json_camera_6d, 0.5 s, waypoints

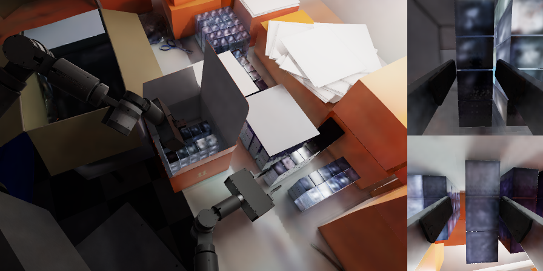R 240 160 930, 77 -28 57, -55 -74 39, 63. L -85 5 926, 29 32 90, 41 81 -42, 53. Camera 958, 0 -46 -89
{"right": {"position": [0.240, 0.160, 0.930], "rotation": [-0.313, 0.615, 0.724, -0.555, -0.737, 0.386], "gripper": 0.063}, "left": {"position": [-0.085, 0.005, 0.926], "rotation": [0.864, -0.493, -0.104, 0.412, 0.809, -0.418], "gripper": 0.053}}

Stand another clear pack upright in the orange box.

{"right": {"position": [0.264, 0.133, 0.922], "rotation": [-0.317, 0.600, 0.734, -0.517, -0.758, 0.397], "gripper": 0.058}, "left": {"position": [-0.112, -0.067, 0.930], "rotation": [0.861, -0.497, -0.107, 0.414, 0.808, -0.418], "gripper": 0.052}}
